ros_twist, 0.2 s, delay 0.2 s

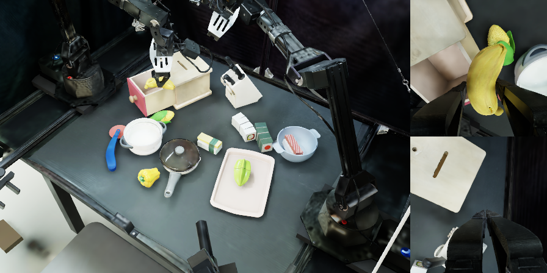R 261 111 248, 20 54 -82, 95 10 29, 0. L 72 183 149, 2 8 -100, -74 -67 -7, 31. Camera -605 -449 915, 55 37 -75, 57 -82 1

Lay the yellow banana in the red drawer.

right_twist: {linear: {x: 0.000, y: 0.000, z: 0.000}, angular: {x: 0.00, y: 0.00, z: 0.00}}
right_gripper: {position: 0.000}
left_twist: {linear: {x: 0.052, y: 0.078, z: 0.029}, angular: {x: 0.01, y: 0.13, z: 0.16}}
left_gripper: {position: 0.000}
